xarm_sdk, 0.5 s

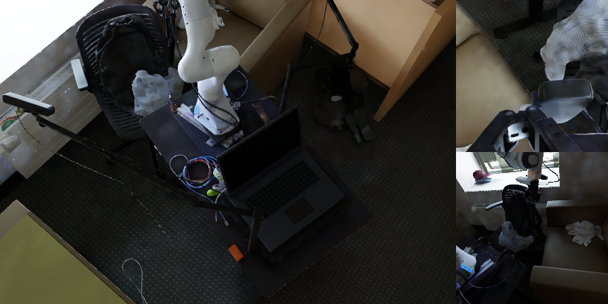R 545 -107 102, -39 8 -92, 26 96 -3, 52. Camera -975 583 1856, 37 -26 -90, -56 -83 1
arm.set_servo_cartesian([544.8, -107.2, 102.1, -178.1, -23.4, 163.9])
arm.set_gripper_position(500)

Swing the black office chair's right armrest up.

arm.set_servo_cartesian([570.9, -117.5, 114.7, -180.1, -32.3, 165.8])
arm.set_gripper_position(115)
